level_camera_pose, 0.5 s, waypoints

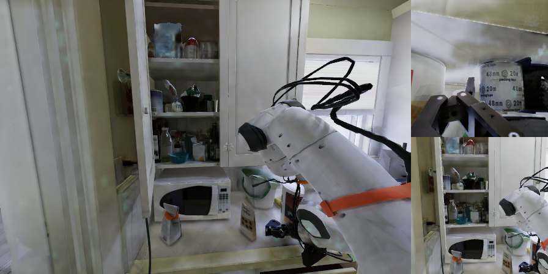R 370 566 640, -33 55 77, -93 -2 -38, 73. Camera 593, 0 11 99, 100 1 0
R592642410467555577407498462073

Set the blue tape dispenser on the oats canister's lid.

R592642410466555576408497461034
